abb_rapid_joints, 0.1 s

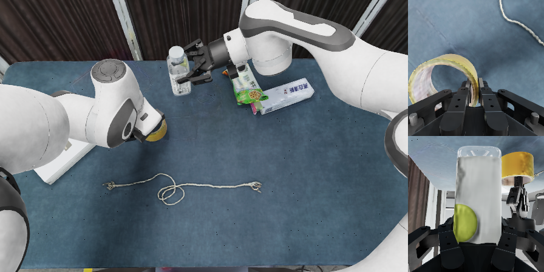R joints -36 61 60 -96 26 126 23, 615 71 189, -21 92 -34, -98 -22 0, 53. L joints 12 11 -19 -143 8 153 68, 465 186 75, 0 0 -100, -80 60 0, 9. Camera 134 -10 883, 37 1 -93, 1 -100 0
T_ROB_R: MoveAbsJ [-35.9,60.8,59.6,-96.0,26.1,126.4,22.8], vmax, fine, tool0;
T_ROB_R: g_MoveTo 53.0;
T_ROB_L: MoveAbsJ [11.9,11.2,-18.7,-143.0,8.2,153.1,68.4], vmax, fine, tool0;
T_ROB_L: g_MoveTo 9.1;

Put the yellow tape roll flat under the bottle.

T_ROB_R: g_MoveTo 13.5;
T_ROB_L: MoveAbsJ [11.3,12.5,-18.1,-142.9,9.1,154.2,67.5], vmax, fine, tool0;
T_ROB_L: g_MoveTo 0.0;
